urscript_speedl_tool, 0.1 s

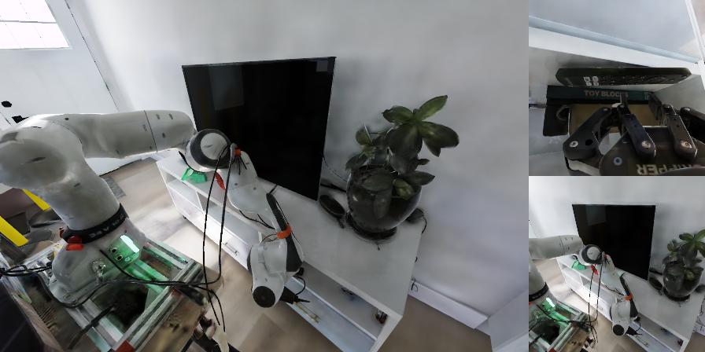R 31 796 534, 22 59 78, -95 -5 31, 38. Camera 633, -4 54 84, 100 8 0

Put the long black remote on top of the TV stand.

speedl(in_tool([0.032, 0.017, -0.050, 0.10, 0.43, 0.94]), a=5)
rq_move(25)
